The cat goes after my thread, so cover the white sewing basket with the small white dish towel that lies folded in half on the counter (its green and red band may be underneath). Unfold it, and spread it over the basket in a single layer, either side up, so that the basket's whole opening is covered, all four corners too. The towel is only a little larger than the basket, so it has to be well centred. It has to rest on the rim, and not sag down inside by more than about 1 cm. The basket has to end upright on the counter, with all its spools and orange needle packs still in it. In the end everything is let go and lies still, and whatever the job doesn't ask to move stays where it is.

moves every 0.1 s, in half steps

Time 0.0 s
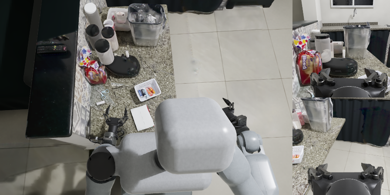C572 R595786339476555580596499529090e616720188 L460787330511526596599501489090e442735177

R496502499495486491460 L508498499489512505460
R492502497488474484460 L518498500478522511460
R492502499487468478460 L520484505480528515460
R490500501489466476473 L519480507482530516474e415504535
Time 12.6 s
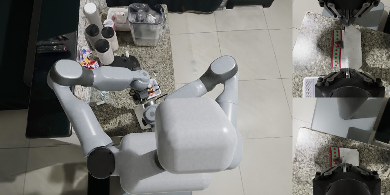C572 R504810312496599510406500466009e585705344 L493807341505599487406500465009e420684329

R485384506 L492388503
R485382504 L492384503
R482384502502496502500e496386487 L490386501
R479384509e496370481 L487386508502498498500
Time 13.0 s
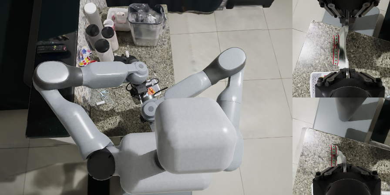C572 R502788311496600509407500464009e584686343 L491784340505599486406500465009e414672321

R477382523506498503500 L481388518
R463400547506498503500 L470404542502496498500
R455418566504496503500e498414471 L459420561
R455448577e492418473 L458452573502494500500e495468477
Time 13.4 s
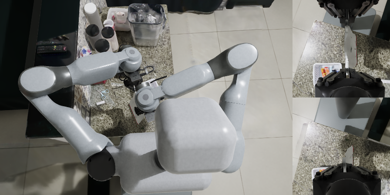C572 R495770318495599510408499461009e583670340 L484767347506599487407500464009e408665314

R465472582506500501500 L463476576504492501500e507472491
R467488576502498500500 L462490572502492500500
R477494547e487470488 L476494543
R480500542e484468488 L480500540
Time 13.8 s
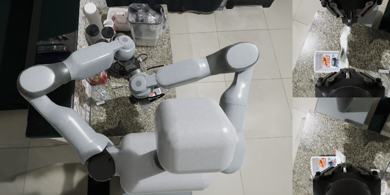C572 R489768330494599510409499459009e581664337 L479764359506599488408501461009e409662313

R485502548 L478506541e517488506
R481504552 L475506547e519484507
R482504540 L479502537
R486506530e486492498 L486502530
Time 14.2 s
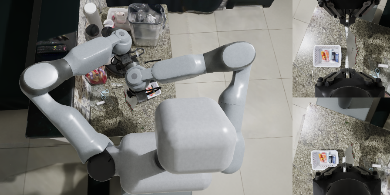C572 R486768338495599511409499460009e578662337 L475765366506599488408501461009e412661314

R489508525e486490496 L489506525
R493506523 L489508521
R493504519 L492506517e516488504
R494504517500498500500 L492506515e516486504
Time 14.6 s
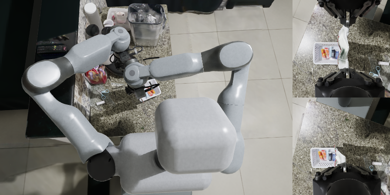C572 R485769341495599511409500459009e576662337 L473767369506599488408501461009e413661315

R494506515 L492502515
R492506515 L492502515500496500500
R494506513 L494504515
R497504510 L495504509
